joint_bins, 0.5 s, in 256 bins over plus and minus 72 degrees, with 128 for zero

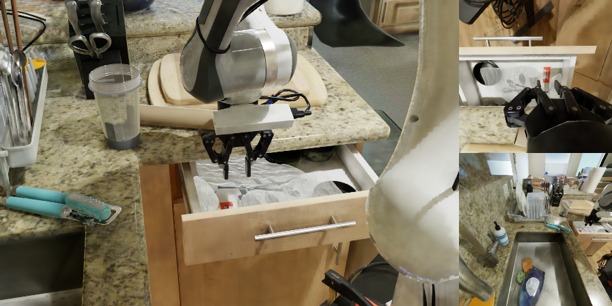R joints -15 16 -6 -138 4 153 10, 464 -177 -13, 0 1 -100, 58 81 0, 41. Camera -72 426 555, 57 -62 -54, -73 -68 0

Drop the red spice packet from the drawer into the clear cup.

127 146 131 132 133 142 125 121
